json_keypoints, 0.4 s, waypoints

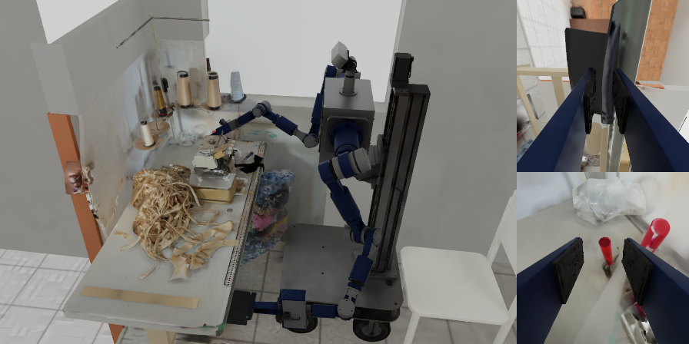R 615 -349 78, 76 -23 -61, -40 -90 -16, 37. L 265 587 -51, 100 1 -8, 8 0 100, 15. Camera 113 1616 1232, 12 -82 -56, -99 -14 0
{"right": {"points": [524.3, -322.0, 151.1, 626.8, -323.4, 82.3, 604.0, -375.2, 73.3]}, "left": {"points": [144.9, 586.6, -41.4, 265.9, 587.4, -33.1, 263.2, 587.4, -68.2]}}

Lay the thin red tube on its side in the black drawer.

{"right": {"points": [547.6, -331.5, 125.2, 650.2, -333.0, 56.7, 627.5, -384.4, 47.5]}, "left": {"points": [26.7, 586.3, -40.7, 147.1, 587.4, -39.7, 145.6, 587.4, -59.7]}}
